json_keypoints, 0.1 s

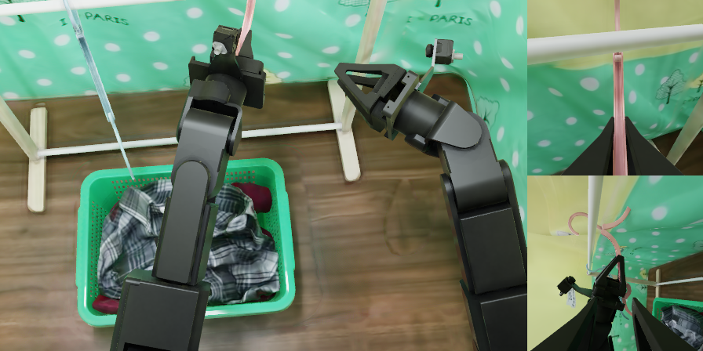R 527 -111 414, 69 72 -8, 12 -23 -97, 35. L 625 13 387, 92 -38 -14, -38 -92 0, 10. Camera 89 59 1156, 39 -5 -92, -14 -99 0
{"right": {"points": [444.0, -196.6, 423.8, 523.8, -104.4, 440.6, 530.6, -117.0, 387.5]}, "left": {"points": [514.7, 57.9, 403.6, 619.0, -1.1, 387.2, 630.3, 26.4, 387.3]}}

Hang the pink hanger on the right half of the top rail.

{"right": {"points": [443.9, -196.4, 423.9, 523.7, -104.1, 441.2, 530.7, -117.0, 387.1]}, "left": {"points": [497.9, 62.2, 389.8, 603.5, 7.0, 372.3, 611.2, 25.4, 372.4]}}
